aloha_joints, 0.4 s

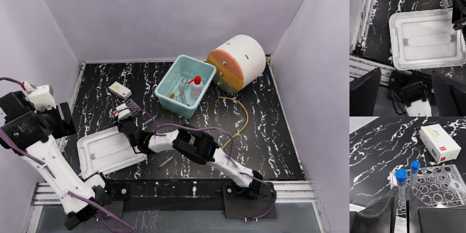R joints 68 145 97 44 33 2, 334 272 83, 82 57 -5, 57 -82 1, 11. L joints 38 58 95 -91 14 17, 140 378 327, 61 18 -77, 28 -96 0, 67. Camera -179 -1 949, 50 1 -86, 0 -100 -1
[0.665, 1.012, 1.660, -1.585, 0.237, 0.295, 0.75, 1.195, 2.537, 1.692, 0.777, 0.582, 0.041, 0.12]

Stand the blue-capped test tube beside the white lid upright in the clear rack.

[0.665, 1.012, 1.660, -1.585, 0.237, 0.295, 0.75, 1.197, 2.584, 1.674, 0.841, 0.579, 0.040, 0.00]
